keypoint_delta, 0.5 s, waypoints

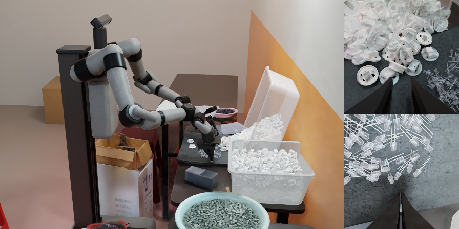R 179 806 1633, 19 98 -1, 95 -18 -24, 1. L 215 773 1835, 69 55 -47, -55 -3 -84, 23. Camera 830, 0 34 94, 100 0 0

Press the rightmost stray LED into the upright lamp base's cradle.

R488482501508499490500500499 L498500488502500502505500511
